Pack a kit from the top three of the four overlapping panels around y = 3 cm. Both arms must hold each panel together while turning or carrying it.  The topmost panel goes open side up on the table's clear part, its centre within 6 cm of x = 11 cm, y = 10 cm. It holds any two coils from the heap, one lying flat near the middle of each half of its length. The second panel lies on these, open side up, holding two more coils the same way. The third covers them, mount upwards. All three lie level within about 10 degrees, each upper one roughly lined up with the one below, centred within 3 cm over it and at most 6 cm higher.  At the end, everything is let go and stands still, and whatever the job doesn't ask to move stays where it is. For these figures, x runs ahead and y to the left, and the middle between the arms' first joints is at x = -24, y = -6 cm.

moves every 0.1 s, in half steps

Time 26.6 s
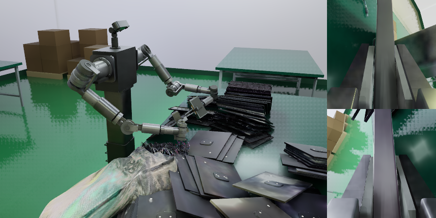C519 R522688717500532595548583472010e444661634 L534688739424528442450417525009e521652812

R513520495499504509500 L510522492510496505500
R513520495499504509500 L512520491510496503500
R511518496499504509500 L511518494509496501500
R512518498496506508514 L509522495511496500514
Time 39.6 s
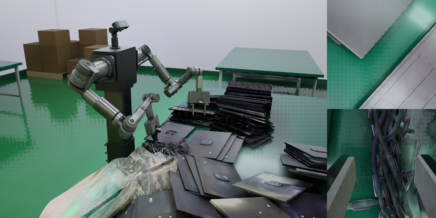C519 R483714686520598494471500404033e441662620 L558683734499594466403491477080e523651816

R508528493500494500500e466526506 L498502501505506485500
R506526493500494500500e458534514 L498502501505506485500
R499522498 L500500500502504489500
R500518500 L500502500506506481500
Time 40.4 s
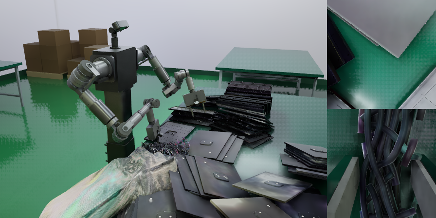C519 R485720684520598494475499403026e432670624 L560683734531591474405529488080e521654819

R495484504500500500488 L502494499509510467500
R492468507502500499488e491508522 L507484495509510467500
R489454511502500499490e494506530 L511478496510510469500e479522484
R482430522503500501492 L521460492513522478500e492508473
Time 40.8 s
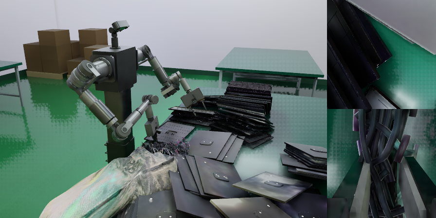C519 R482713686520598494474499403015e432670627 L563678734550584477414551500080e520655818

R479406523500500500495 L518454485517530489500
R492438518501498497495 L518462491509516495500
R502482510501498497504 L507484497e504496492
Le494506496
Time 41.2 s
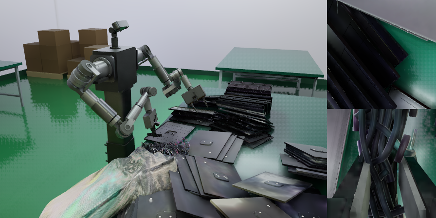C519 R480702689521598494475500403015e436668631 L565673733550583477417554512080e522653815

hold
hold
hold
R505502509503498501500e501500502
R518506532510494503500e504498511
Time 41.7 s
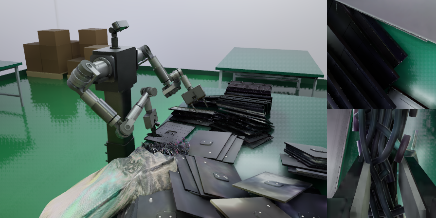C519 R481703690520598496476501403015e436668632 L565673732550583477417554512080e522653815

R531512561517488504500e506496521
R546518589523484504500e508494533
R556518609529482504500e510492543
R563516628536482504500e511490552
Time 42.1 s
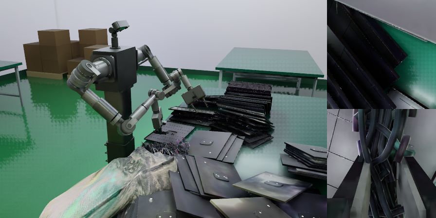C519 R492707710517597517488520403015e438666639 L565673732550583477417554512080e521653815

R566514636539484502500e512488555
R568512637540486500500e511486558
R570508630539490496500e509484559
R565506617535496497500e508484557
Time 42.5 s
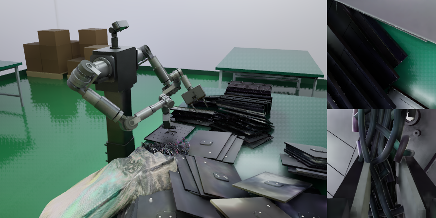C519 R508709738515587547498547412015e440664650 L565673732550583477416554512080e521653815

R563506600533500496500e507484553
R557508583528502494500e504486545
R546506566521504494500e502488540
R531508544514506497500e500490530
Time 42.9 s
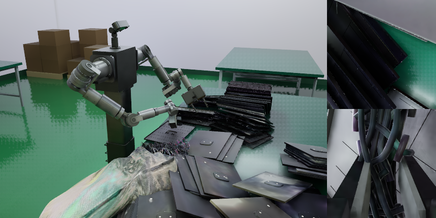C519 R519710755520576562500563423015e440661659 L565673732550583477416554512080e521653815

R517504528508504499500e500494517
R506502511e500498506
hold
hold
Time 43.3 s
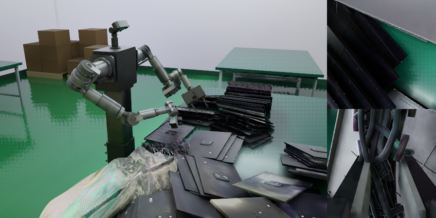C519 R520711757521574563499565424015e440660661 L565673732550583477416554512080e522653815

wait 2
R498510501 L500500500514524493500
R498522501 L502500499529548487500
R498524501 L506498504544568479500e521476516
R498520501 L506496504551580477500e520476514
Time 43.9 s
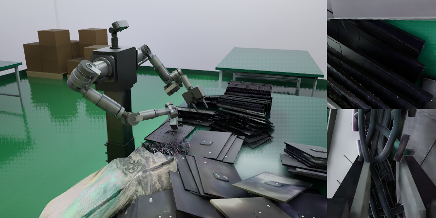C519 R521714757521574564499565424015e440661661 L565673732550583477438553558080e526648818

R498510501500500500514e510498486 L500500500552582478500
R500502500500500500512e513498482 L503498503553584476500
R500488496497498499507 L510488505538560482500e514480508
R501472497 L516480503523536487500e497504493
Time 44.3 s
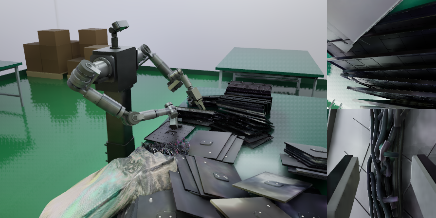C519 R520713758521574564499565424030e442660659 L566671732551583478486533593080e532640821

R502436499 L515466490517530494500
R502404499 L526446490519530493500
R506434500e525484480 L523458493510516492500e508486482
R506482500e513492484 L510484498e491516486
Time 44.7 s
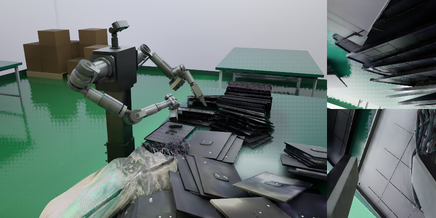C519 R521699758521574564500566425030e446657657 L570664730551583478503524597080e534636819

R502502495 L497504497
hold
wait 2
R498500494e498504494
R490502478498500501500e494510483
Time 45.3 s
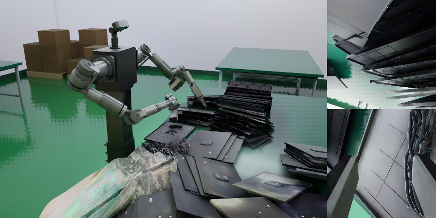C519 R520699756521574564500565424030e446658654 L570664730551583477503524597080e533638818

R481506454495500504500e488518468
R469510428491500505500e483524455
R459512407489500504500e474532441
R449516387485500506500e467536429
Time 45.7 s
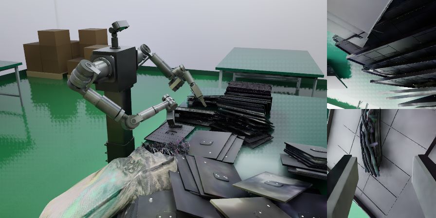C519 R512701741517580558498559419030e442663645 L570664730551583477503524597080e533638818

R438520367481502507500e460536421
R426522353479502506500e451536414
R416522345476502505500e441534411
R407524336472506504500e435530411
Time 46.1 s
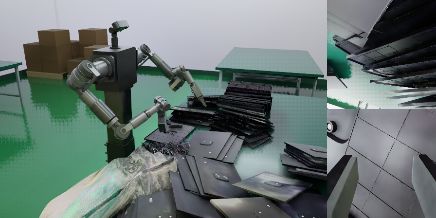C519 R495705710514589543495544410030e431670628 L570664730551583477503524597080e533638818

R396520332470508505500e430526409
R390518332468508506500e427520412
R390512338465508504500e427514419
R393506352467508502500e428508427
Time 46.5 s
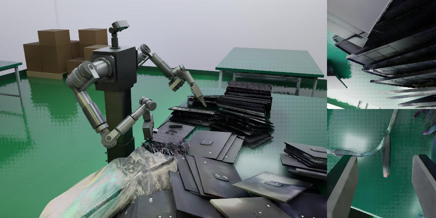C519 R472708676513597519489521403030e417674611 L570664730551583477503524597080e533638818

R397502368471508502500e430504432
R403498385473508502500e437500440
R420494406477508500500e450496452
R441494434484506502500e462496467
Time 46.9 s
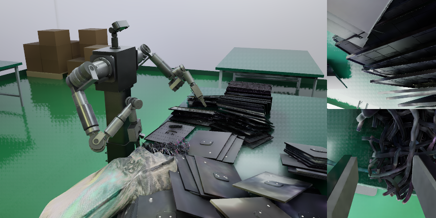C519 R455707655512599502483504401030e406674600 L570664730551583477503524597080e533638818

R466498459490502502500e478498481
R488500485e490498491
R499500496
hold
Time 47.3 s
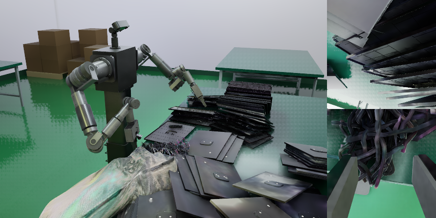C519 R451707650512599497482499402030e403673598 L570664730551583477503524597080e533638818

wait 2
R500512500500496500500 L500500500502504499500
R502524499500492500500 L499500498504508499500
R501530497500490500500 L500500500506508498500e483528483
R500530496500490500500 L500500500506508498500e474538478
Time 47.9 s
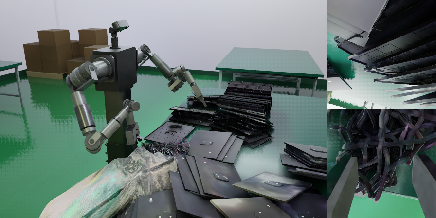C519 R452711650513599499488500401030e401673596 L571664731551583478509521597080e532640817

R500528496501490502500 L493504494503508501500
R500526496499492503500 L497502497504508499500
R501520497 L500500500526542488500e501498502
R500518500 L500500500548578480500e512482510
